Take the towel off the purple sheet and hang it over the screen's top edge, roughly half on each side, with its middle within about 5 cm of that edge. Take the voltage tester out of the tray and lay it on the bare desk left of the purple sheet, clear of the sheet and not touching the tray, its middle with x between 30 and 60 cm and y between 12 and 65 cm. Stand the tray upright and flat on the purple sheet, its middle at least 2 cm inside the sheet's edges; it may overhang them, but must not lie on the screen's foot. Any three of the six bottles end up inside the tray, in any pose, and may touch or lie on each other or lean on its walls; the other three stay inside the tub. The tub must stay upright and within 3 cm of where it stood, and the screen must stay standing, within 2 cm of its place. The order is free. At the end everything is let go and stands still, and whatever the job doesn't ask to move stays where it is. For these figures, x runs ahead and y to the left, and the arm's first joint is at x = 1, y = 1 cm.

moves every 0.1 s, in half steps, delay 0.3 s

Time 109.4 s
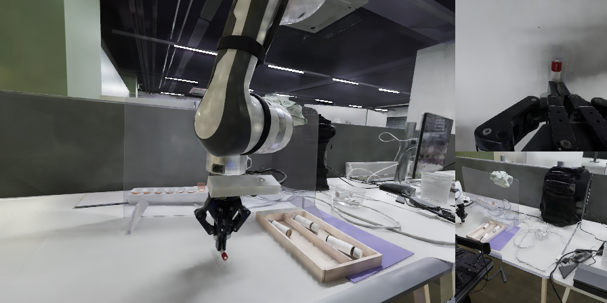C506 R501568351499600499406498467007e544408309

R507512505
R508510504
R508506504
R508500504
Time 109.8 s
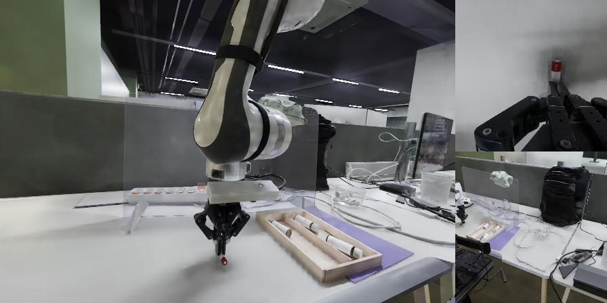C506 R501571351499600499406498467007e542409310

R508500504
R508500504
R508500504502500496519
R507500502503500497519
R507500502502500499518
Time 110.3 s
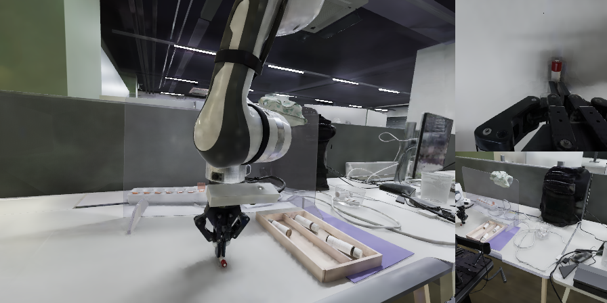C506 R501572351499600499406498467007e542410311

R503498500500500500509
R500496497
R499494498
R499494498
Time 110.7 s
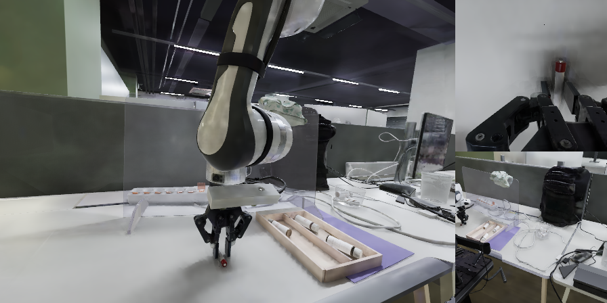C506 R502572352500600500406500467026e541410311

R499494498
R499494498
R499494498
R499494498
R499494498
R502494499
R502496499
R503498497
R505500496
R505500496
